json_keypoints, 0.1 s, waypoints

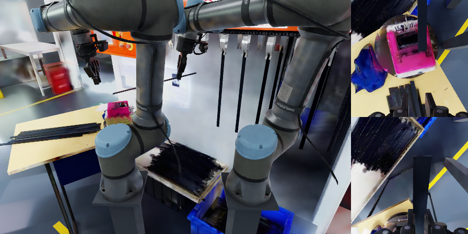R 404 28 291, 1 22 -98, -100 -9 -3, 15. L 383 413 277, 1 -13 -99, -100 -7 0, 24. Camera -552 -14 577, 88 6 -46, 5 -100 -2
{"right": {"points": [403.3, 1.8, 408.1, 421.3, 29.9, 291.5, 386.8, 26.7, 290.6]}, "left": {"points": [381.7, 428.4, 395.9, 360.8, 411.6, 276.9, 404.4, 414.6, 276.9]}}

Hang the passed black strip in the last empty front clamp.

{"right": {"points": [391.2, -27.0, 405.3, 420.7, -31.5, 288.6, 401.3, -37.6, 285.8]}, "left": {"points": [369.4, 523.7, 389.8, 348.4, 510.6, 270.3, 391.4, 517.3, 270.0]}}
